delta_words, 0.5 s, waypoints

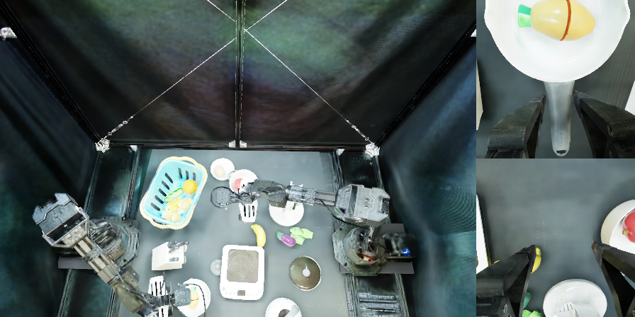R 31 1145 351, -22 98 -1, -2 1 100, 62. L -216 1172 36, 25 97 4, 18 -1 -98, 30. Camera 1240, 1 90 44, 100 -1 0

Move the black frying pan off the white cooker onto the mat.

R right 7 down 4 away 127 tipaway 1 cw 6 tipleft 2 open 1 L left 3 down 7 away 3 tipaway 0 close 30
